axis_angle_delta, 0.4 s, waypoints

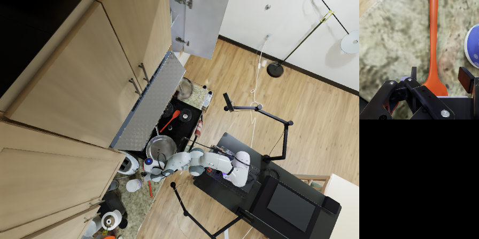R 596 480 67, -9 40 -91, 66 71 24, 66. Camera 377 250 1961, 14 -22 -97, -83 -55 0

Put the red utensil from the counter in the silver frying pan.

position: 0.5 1.1 -2.7; rotation: -0.58 0.66 0.48 0.8; gripper: 5.3
